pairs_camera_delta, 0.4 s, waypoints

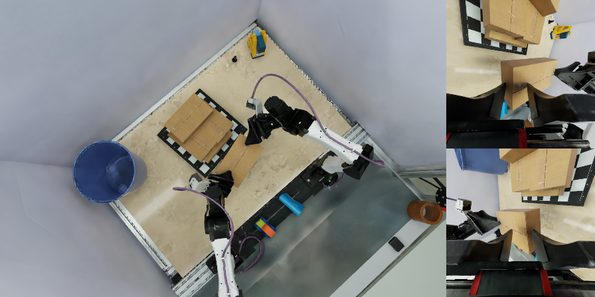R 106 -37 1107, -77 25 59, 45 -45 78, 49. L 9 117 1117, -1 -64 77, 37 -72 -59, 49. Camera 1353, 0 -11 -99

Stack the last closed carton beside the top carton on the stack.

R: position x=-87 y=-52 z=+16 rotation rx=-3.8 ry=+0.9 rz=+2.7 grip=-1 | L: position x=-76 y=-95 z=-13 rotation rx=+7.3 ry=+3.2 rz=+7.9 grip=-1
